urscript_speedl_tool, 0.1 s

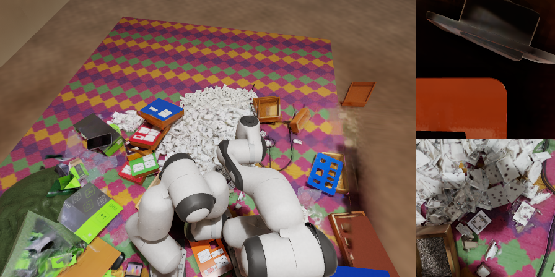R 143 951 535, 0 100 -1, 100 0 7, 77. L 12 1248 280, 3 97 -24, 92 7 40, 47. Camera 1265, -1 82 57, 100 1 0

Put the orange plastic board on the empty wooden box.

speedl(in_tool([0.000, 0.000, 0.000, 0.00, 0.00, 0.00]), a=5) # right
rq_move(2) # right
speedl(in_tool([0.000, 0.000, 0.000, 0.00, 0.00, 0.00]), a=5) # left
rq_move(245) # left
